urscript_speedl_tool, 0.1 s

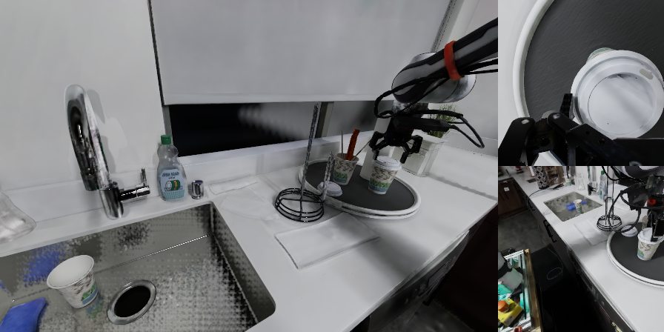R 528 260 660, 1 100 2, -97 0 24, 88. Camera 406, 2 42 91, 100 -5 0

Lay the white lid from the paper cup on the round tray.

speedl(in_tool([0.003, -0.002, -0.001, 0.00, 0.00, 0.00]), a=5)
rq_move(0)
